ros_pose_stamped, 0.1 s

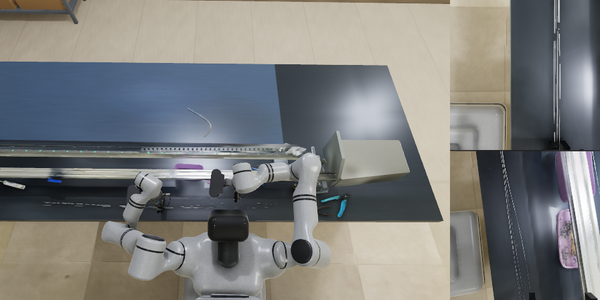R 277 -44 162, 20 -1 -98, 97 -13 19, 66. L 244 288 14, 0 0 -100, 100 -1 0, 6. Camera -95 26 1254, 45 -2 -89, 0 -100 2
right_pose: {position: {x: 0.2767, y: -0.0440, z: 0.1621}, orientation: {x: 0.749, y: 0.655, z: 0.072, w: 0.067}}
right_gripper: {position: 0.0656}
left_pose: {position: {x: 0.2444, y: 0.2884, z: 0.0136}, orientation: {x: -0.711, y: -0.703, z: 0.001, w: 0.003}}
left_gripper: {position: 0.0061}

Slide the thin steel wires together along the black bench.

right_pose: {position: {x: 0.2796, y: 0.0199, z: 0.1612}, orientation: {x: 0.696, y: 0.710, z: 0.072, w: 0.074}}
left_pose: {position: {x: 0.2471, y: 0.2675, z: 0.0105}, orientation: {x: -0.714, y: -0.700, z: 0.001, w: -0.001}}
left_gripper: {position: 0.0034}
